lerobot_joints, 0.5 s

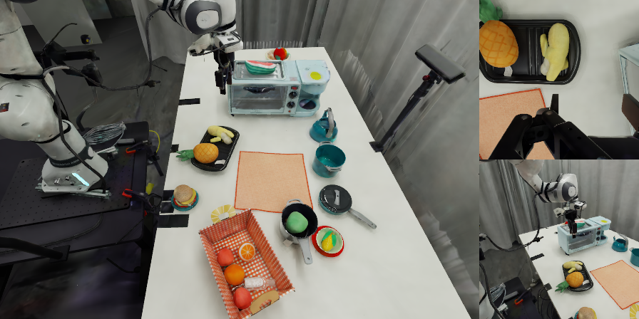R joints 7 13 10 -114 -8 125 50, 566 159 238, -1 -7 -100, 48 88 -7, 71. Camera 463 -626 793, 12 60 -79, 98 -20 -1
{"j1.pos": 7.2, "j2.pos": 12.8, "j3.pos": 10.2, "j4.pos": -114.1, "j5.pos": -7.6, "j6.pos": 125.1, "j7.pos": 50.3, "grip.pos": 80}

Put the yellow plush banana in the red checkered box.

{"j1.pos": 4.9, "j2.pos": 12.2, "j3.pos": 9.9, "j4.pos": -126.8, "j5.pos": -5.0, "j6.pos": 139.2, "j7.pos": 48.5, "grip.pos": 80}
